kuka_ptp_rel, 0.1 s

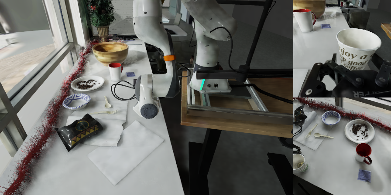R joints 30 43 19 -130 -56 93 1, 294 94 64, 16 -93 -33, -98 -18 3, 88. Camera 156 944 596, 15 -82 -55, -98 -18 0

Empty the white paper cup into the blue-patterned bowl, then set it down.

PTP_REL {A1 -0.11, A2 0.09, A3 -0.33, A4 -0.23, A5 -0.45, A6 0.23, A7 0.15}
